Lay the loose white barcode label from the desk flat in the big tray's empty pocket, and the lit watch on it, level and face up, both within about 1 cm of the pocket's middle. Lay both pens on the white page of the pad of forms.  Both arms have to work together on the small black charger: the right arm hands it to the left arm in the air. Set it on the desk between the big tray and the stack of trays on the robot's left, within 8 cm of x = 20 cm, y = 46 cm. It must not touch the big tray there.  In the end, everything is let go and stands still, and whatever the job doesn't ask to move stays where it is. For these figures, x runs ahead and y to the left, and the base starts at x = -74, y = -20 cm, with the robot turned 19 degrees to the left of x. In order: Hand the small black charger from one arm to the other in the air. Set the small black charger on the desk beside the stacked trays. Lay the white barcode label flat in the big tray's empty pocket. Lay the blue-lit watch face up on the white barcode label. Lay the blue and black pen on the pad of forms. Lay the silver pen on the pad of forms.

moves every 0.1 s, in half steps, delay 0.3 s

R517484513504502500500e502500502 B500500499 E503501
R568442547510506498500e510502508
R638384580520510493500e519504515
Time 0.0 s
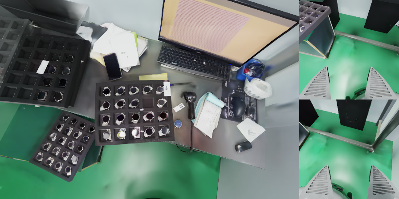C572 R574732149497587549600500507119e571625031 L463730149499586550600500503118e455625029 E500533

R694328595529514489500e529504519
R726284584533518485500e535504520
R738256553535520482500e537504520
R635348524521512487500e522502509
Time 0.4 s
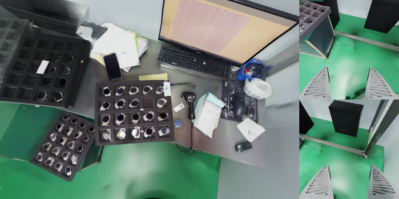C572 R600711162504580559600496499119e574626033 L463730149499586550600500503118e455625029 E500533

R618354501519510487500e522500509
R649318480523514485500e528500509
R643314472523516481500e528500509
R575384479513510489500e516500507
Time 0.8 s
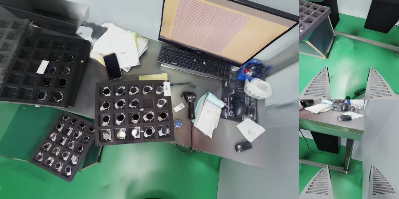C572 R634678168518569570598487487119e580626036 L463730149499586550600500502118e455625029 E500533

R526452491504504496500e508500506
R504486500
R502496500
R504496500
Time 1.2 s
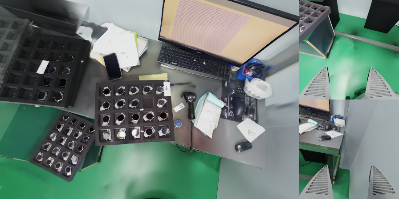C572 R656650163530558575595480477119e584626037 L463730149499586550600500503118e455625029 E500533

R504496500
R502498500
hold
L497484516504502500500e492498502
L493440556516510499500e472496503
L497374606532524497500e444490507
L512310637544538496500e419480512
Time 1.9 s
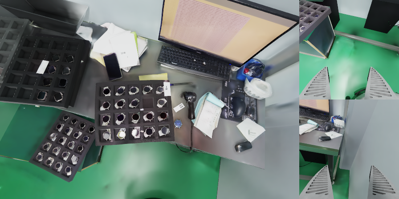C572 R656649163530558576595480477119e584626038 L462730149499586550600500502118e454625029 E500533

L542260634550552498500e401470520
L581228602552566502500e391456523
L628224544550578506500e387444525
L663246475542586510500e391432527
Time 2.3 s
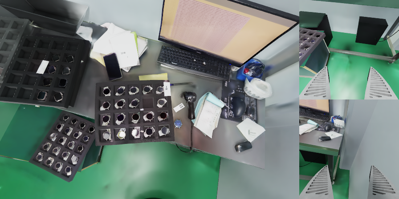C572 R656649163530558576595480477119e584626038 L467695173517570570597499477118e440621031 E500533

L674292412533590516500e401426528
L662346367525586519500e415426526
L633400348517574521500e433430521
L592442364511558519500e451444518
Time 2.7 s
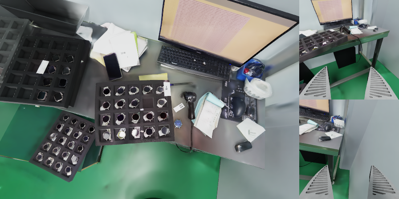C572 R656649163530558576595480477119e584626038 L498645171557550565568516428118e420610035 E500533

L552472410505536512500e471464511
L522488463502514504500e488484505
L506494490
L504498496
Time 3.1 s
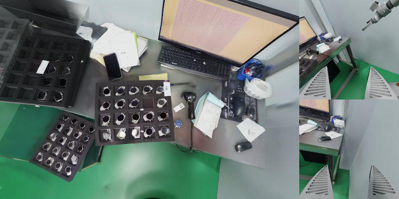C572 R656649163530558576595480477119e584626038 L519631145573554542531529409118e409599039 E500533

L504498498
L502498498
L502498498
hold
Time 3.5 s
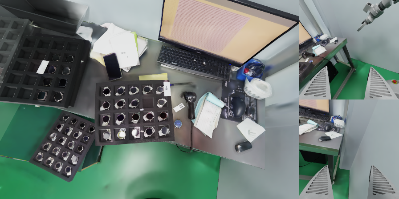C572 R656649163530558576595480477119e584626038 L520630144574554541530529409118e408598040 E500533

hold
B505500500
B510500500
B515500500
B519500500
B521500501
B522501501
B522501501
B522501500
B522501500
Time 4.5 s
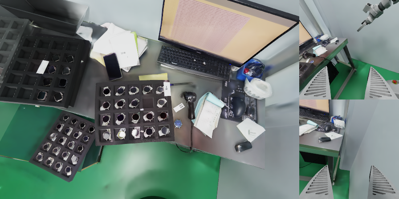C572 R656649167530558576595480477119e584626042 L520630148574554541529529409118e408598044 E500533

B522501500
B522501501
B522501501
B522501500
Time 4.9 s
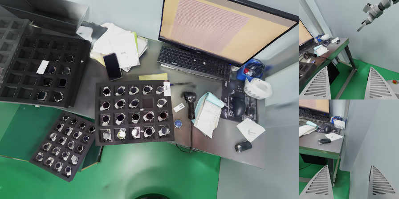C572 R656649172530558576595480477119e584626047 L519630152574554541529529409118e408598048 E500533

B522501501
B522502501
B522502501
B522502501
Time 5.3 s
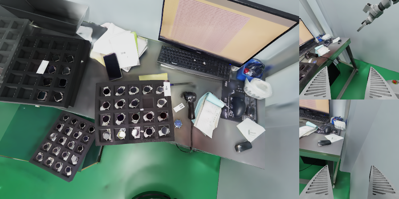C572 R656649177530558576595480477119e583626052 L519630158574554541529529409118e408598054 E500533

B522502501
B522502501
B522501501
B522501501
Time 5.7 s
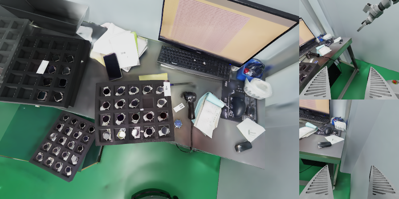C572 R655649182530558576595480477119e583626057 L519630162574554541530529409118e407598058 E500533

B522501501
B522502501
B522502501
B522502500
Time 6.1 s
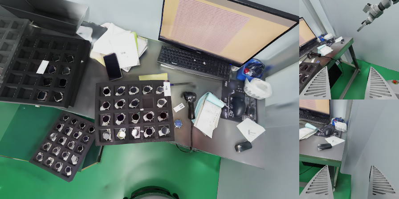C572 R655649187530558576595480477119e583626062 L518630167574554541530529409118e407598063 E500533

B522502501
B522501501
B522501501
B522501501
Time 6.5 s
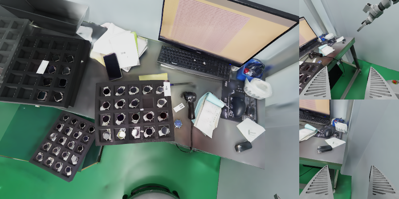C572 R654649193530558576595480477119e582626068 L518630173574554541530529409118e406598068 E500533

B522502501
B522502501
B522502501
B522502501
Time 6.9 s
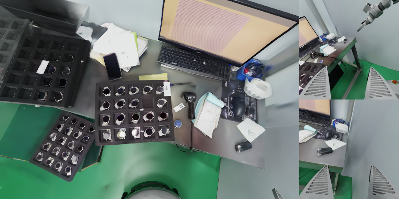C572 R654649197530558576595480477119e582626072 L517630177574554541530529409118e406598073 E500533

B522501501
B522501501
B522501501
B522502500
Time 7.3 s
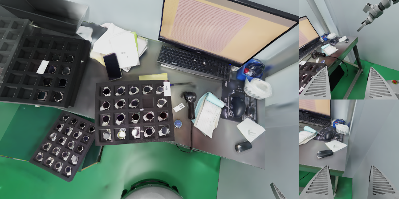C572 R653649203530558576595480478119e582626078 L517630183574554541530529409118e406598078 E500533

B522502500
B522502501
B522502501
B522501501
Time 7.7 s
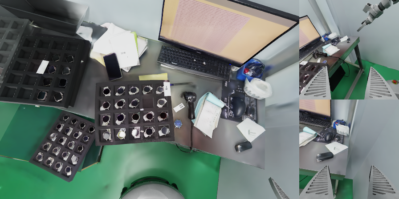C572 R653649208530558576595480478119e581626083 L516630188574554541530529409118e405598083 E500533

B522501501
B522501501
B522502501
B523502501
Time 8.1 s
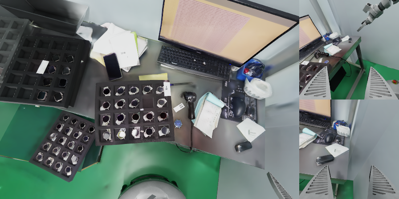C572 R652649213530558576595480478119e581626087 L516630192574554541530529409118e405598087 E500533

B523502501
B523502501
B522502501
B522501501
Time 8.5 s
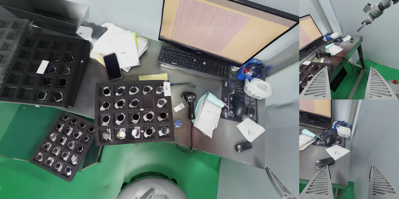C572 R652649219530558576595480478119e580626093 L515630198573554542530529409118e405598093 E500533

B522501501
B522501501
B522502501
B522502501
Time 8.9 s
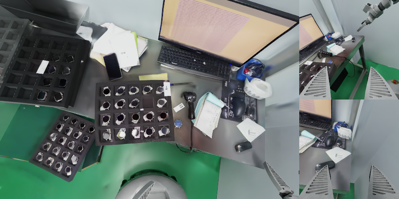C572 R651649224530558576595480478119e580626098 L515630203573554542530529409118e404598098 E500533

B522502501
B522502501
B522501501
B522501500
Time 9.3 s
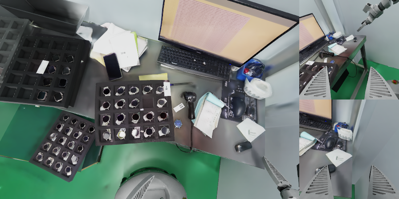C572 R650649229530558576595480478119e580626103 L514630208573554542530529409118e404598103 E500533

B522501501
B522502501
B522502501
B522502501
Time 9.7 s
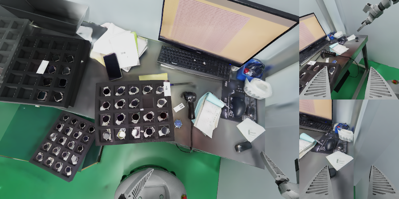C572 R650649233530558576595480478119e579626108 L514630212573554542531529409118e403598107 E500533

B522502501
B522502501
B522501501
B522501501
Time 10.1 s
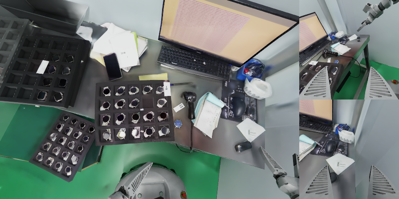C572 R649649239530558576596480478119e579626113 L513630217573554542531529409118e403598112 E500533

B522501501
B522502501
B522502501
B522502501
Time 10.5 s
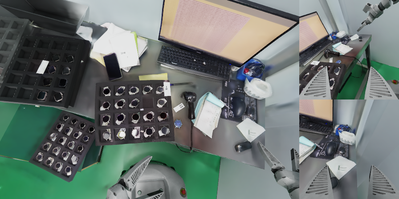C572 R649649244529558576596480478119e578626118 L513630223573554542531529409118e403598117 E500533

B522502501
B522502500
B522501500
B522501501
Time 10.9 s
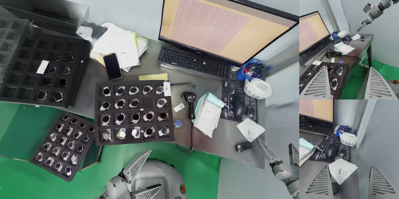C572 R648649249529558576596480479119e578626123 L512630227573554542531529409118e402598121 E500533

B522501501
B523502501
B523502501
B523502501
